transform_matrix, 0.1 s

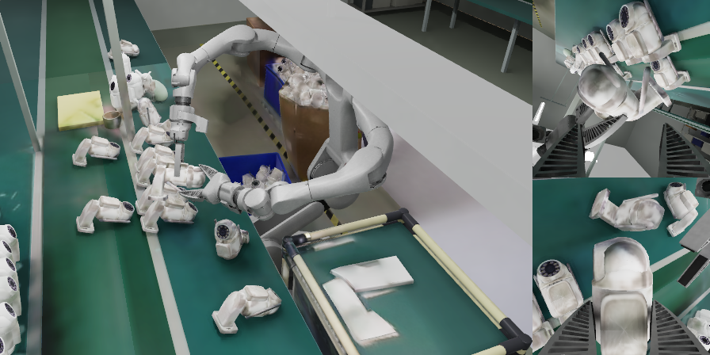R 400 4 281, 25 46 -85, 24 82 51, 79. L 374 111 309, 45 -87 -19, 76 48 -44, 107. Base. Camera 613 1499 1268, -28 -77 -56, -94 35 0
right matrix: -0.938 0.243 0.248 0.400 0.335 0.824 0.457 0.004 -0.093 0.511 -0.854 0.281; gripper: 0.079
left matrix: -0.474 0.759 0.446 0.374 -0.048 0.484 -0.874 0.111 -0.879 -0.436 -0.193 0.309; gripper: 0.107
base: 0.000 0.000 0.000

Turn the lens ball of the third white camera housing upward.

right matrix: -0.811 0.504 0.298 0.419 0.585 0.716 0.382 -0.012 -0.021 0.484 -0.875 0.289; gripper: 0.038
left matrix: -0.291 0.837 0.462 0.379 -0.004 0.482 -0.876 0.101 -0.957 -0.257 -0.138 0.306; gripper: 0.109
